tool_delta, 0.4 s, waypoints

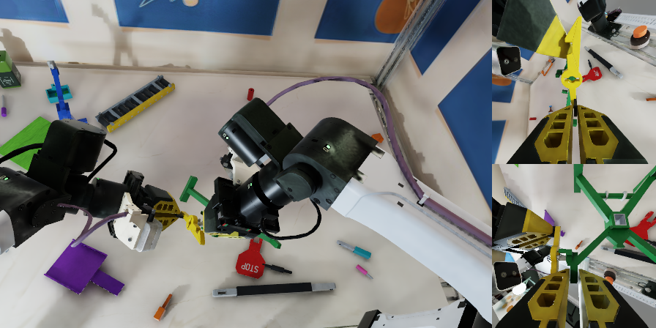R 12 486 184, -48 87 -10, 87 49 5, 10. L -60 515 221, 86 50 7, -30 61 -74, 3. Camera 699, 10 84 54, 99 -12 0

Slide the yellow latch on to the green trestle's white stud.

R497499501500498500490 L506498492500502502497
